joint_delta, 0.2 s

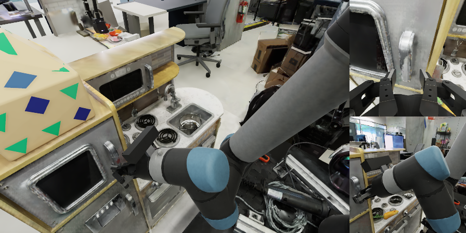R joints -164 -59 131 -220 -88 -1, 540 301 298, 81 27 -53, 31 -95 0, 41. Camera 230 393 737, 53 -51 -68, -69 -72 0

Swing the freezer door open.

R500500500500500500460
